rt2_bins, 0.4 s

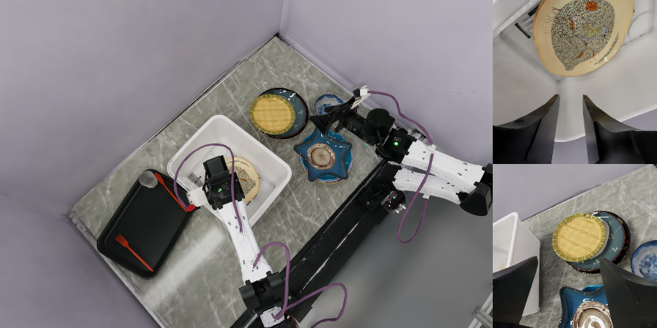R 326 -271 233, 98 -1 -19, -9 -91 -41, 86. L 368 98 171, 19 -11 -98, 88 -43 22, 32. Camera 188 232 1119, 21 -22 -95, -72 -69 0

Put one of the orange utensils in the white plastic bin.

0 128 128 128 128 128 128 0 126 162 170 130 120 108 160
